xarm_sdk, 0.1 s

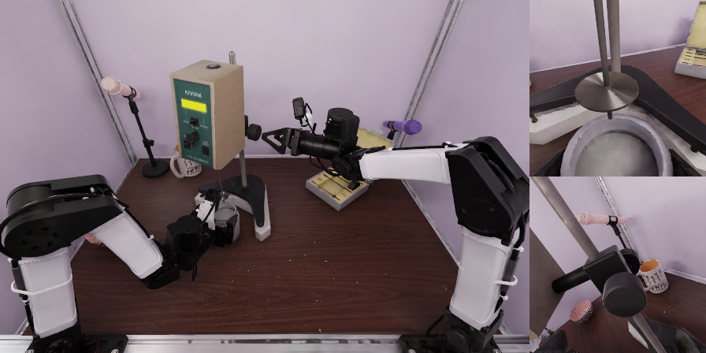R 428 -26 298, 44 90 -3, 80 -41 -44, 84. L 322 118 99, 92 -35 -19, -36 -93 -2, 75. Camera -166 -3 641, 77 0 -63, 0 -100 0
right.set_servo_cartesian([427.6, -25.7, 297.6, -93.8, -63.8, -22.9])
right.set_gripper_position(754)
left.set_servo_cartesian([321.5, 118.2, 98.9, -172.9, -79.0, -28.0])
left.set_gripper_position(677)

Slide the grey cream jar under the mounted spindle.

right.set_servo_cartesian([427.6, -25.6, 297.8, -93.6, -63.8, -23.1])
right.set_gripper_position(766)
left.set_servo_cartesian([324.6, 117.4, 106.8, -175.0, -80.5, -25.6])
left.set_gripper_position(579)
